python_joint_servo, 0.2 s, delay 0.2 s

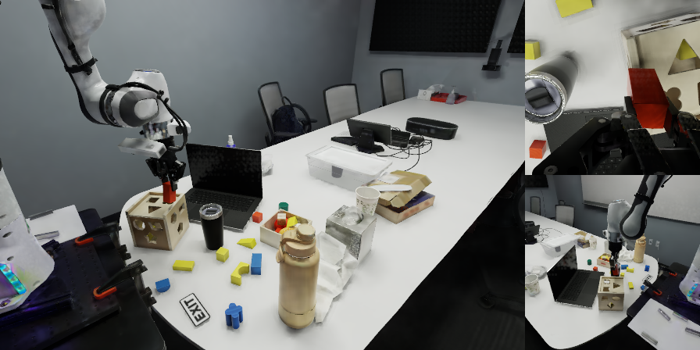R joints 9 10 8 -153 -8 164 -3, 397 138 215, 2 1 -100, -44 90 0, 29. Camera 118 -656 629, 58 69 -44, 76 -64 -2
arm.servo_j([0.154, 0.170, 0.147, -2.673, -0.134, 2.865, -0.053])
arm.gripper.move(0.029)

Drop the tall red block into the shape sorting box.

arm.servo_j([0.242, 0.188, 0.203, -2.598, -0.178, 2.748, -0.018])
arm.gripper.move(0.000)
